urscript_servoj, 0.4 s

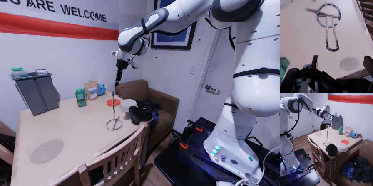R joints 15 16 5 -108 14 134 -51, 620 255 374, 12 24 -96, -87 50 1, 88. Camera 7 574 620, 68 -60 -42, -64 -77 6
servoj([0.2636, 0.2795, 0.0801, -1.8786, 0.2487, 2.3394, -0.8898])
rq_move(0)

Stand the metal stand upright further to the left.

servoj([0.2626, 0.2895, 0.0796, -1.8585, 0.2369, 2.3342, -0.8961])
